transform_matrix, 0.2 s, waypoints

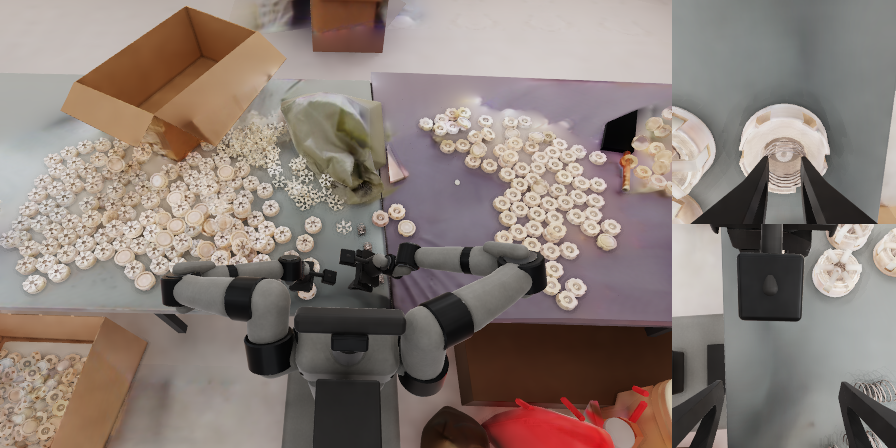R 293 -20 143, 4 57 -82, 100 -8 -1, 74. L 296 131 37, -1 -9 -100, -100 9 1, 20. Camera -188 19 1233, 52 1 -85, 3 -100 0
right matrix: 0.070 0.997 0.041 0.293 0.818 -0.081 0.569 -0.020 0.571 -0.006 -0.821 0.143; gripper: 0.074
left matrix: -0.086 -0.996 -0.014 0.296 -0.992 0.087 -0.090 0.131 0.091 0.006 -0.996 0.037; gripper: 0.020

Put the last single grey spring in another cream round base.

right matrix: 0.071 0.997 0.041 0.292 0.818 -0.081 0.569 -0.020 0.571 -0.006 -0.821 0.143
left matrix: -0.087 -0.996 -0.011 0.296 -0.992 0.088 -0.092 0.130 0.092 0.003 -0.996 0.035; gripper: 0.015
